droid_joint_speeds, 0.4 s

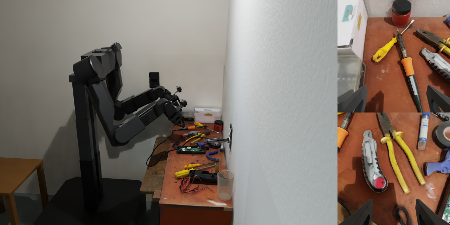R joints -26 12 42 -99 -22 -15 73, 460 -18 113, 53 31 -79, 51 -86 0, 48. L joints 5 -3 -2 113 2 3 -68, 443 201 134, 77 -1 -64, -1 -100 1, 70. Camera 560 -1706 802, -10 93 -34, 99 10 0

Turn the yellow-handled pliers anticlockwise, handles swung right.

[0.00, 0.00, 0.01, 0.01, 0.00, -0.01, 0.00, 0.50, 0.00, 0.00, 0.00, 0.00, 0.00, 0.00, 0.00, 0.30]
